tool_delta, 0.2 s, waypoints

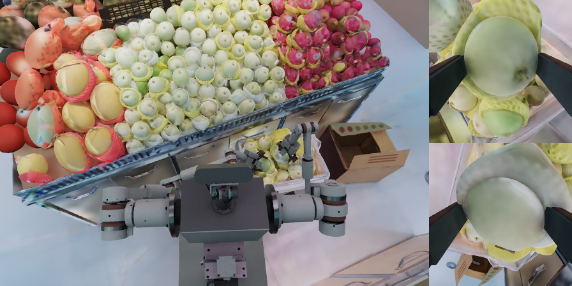R 370 1319 595, 2 100 3, -59 -1 80, 72. L 256 1344 557, 65 75 11, -44 49 -76, 70. Camera 2222, -1 89 46, 100 2 0

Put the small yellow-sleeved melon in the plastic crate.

R499501505500500500477 L498502505500500500479
